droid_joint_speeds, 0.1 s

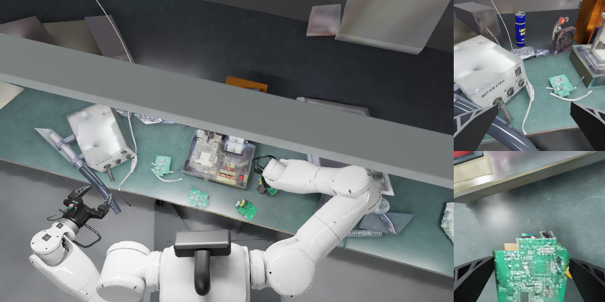R joints 9 -41 -59 -108 84 34 -9, 335 -245 54, 13 4 -99, 81 -58 9, 77. L joints 122 -80 -154 -121 1 30 -81, 261 419 245, 78 -29 -56, -36 -93 -2, 90. Camera 52 -47 1344, 31 -1 -95, -2 -100 1

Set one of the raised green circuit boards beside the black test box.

[0.00, -0.01, 0.01, 0.01, 0.00, 0.00, 0.00, 0.00, 0.00, 0.00, 0.00, 0.00, 0.00, 0.00, 0.00, 0.00]
